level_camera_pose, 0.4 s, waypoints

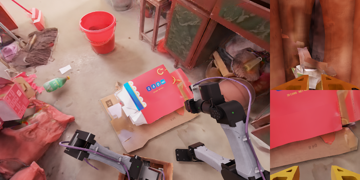R 273 641 315, -13 83 54, 97 0 22, 30. L 45 885 15, 27 96 -3, -18 2 -98, 8. Camera 966, -2 85 53, 100 2 0
R568660329487583554597500522030 L511721254527596497482502402008

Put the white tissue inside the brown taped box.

L509723253524597495481500402000
